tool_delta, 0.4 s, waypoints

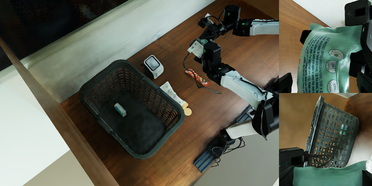R 306 724 669, -89 14 -44, -1 95 32, 70. L 338 740 635, 19 34 92, 44 -87 23, 78. Camera 1011, -1 89 45, 100 1 0

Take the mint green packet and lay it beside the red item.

R499503500501500501495 L502500449500500500501
